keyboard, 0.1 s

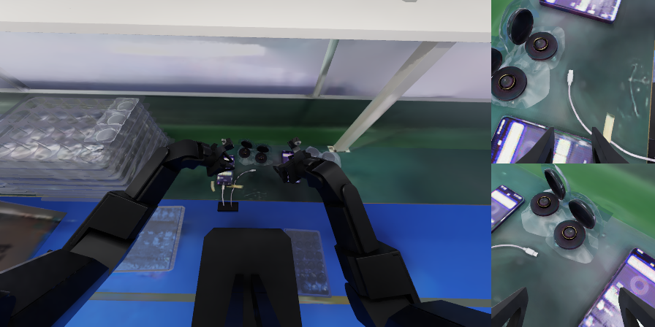R 148 451 259, -41 68 61, 83 0 56, 74. L -51 462 257, 68 71 17, 24 0 -97, 30. Base. Camera 569, 1 87 49, 100 -1 0

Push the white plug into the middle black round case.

L> f8 w1 e1 x1
